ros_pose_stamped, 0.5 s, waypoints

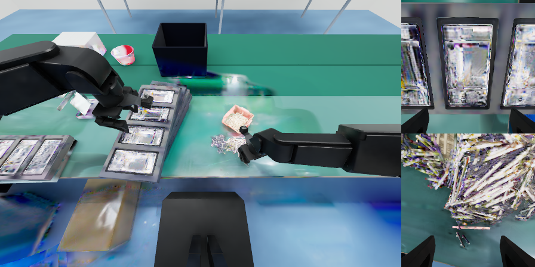R 403 -188 39, 0 2 -100, 36 -93 -1, 60. L 454 249 244, 0 0 -100, -100 9 0, 76. Base. Camera 217 23 573, 49 0 -87, 0 -100 0
right_pose: {position: {x: 0.4032, y: -0.1881, z: 0.0392}, orientation: {x: -0.983, y: -0.184, z: 0.000, w: 0.008}}
right_gripper: {position: 0.0603}
left_pose: {position: {x: 0.4541, y: 0.2487, z: 0.2443}, orientation: {x: 0.676, y: -0.737, z: 0.000, w: 0.003}}
left_gripper: {position: 0.0764}
base: {forward: 0.0000, left: 0.0000, turn_left: 0.000}

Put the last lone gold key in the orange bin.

right_pose: {position: {x: 0.3986, y: -0.1955, z: 0.0117}, orientation: {x: -0.984, y: -0.176, z: -0.003, w: 0.002}}
right_gripper: {position: 0.0609}
left_pose: {position: {x: 0.4539, y: 0.2487, z: 0.2441}, orientation: {x: 0.676, y: -0.737, z: -0.001, w: 0.003}}
left_gripper: {position: 0.0762}
base: {forward: -0.0001, left: 0.0000, turn_left: -0.001}
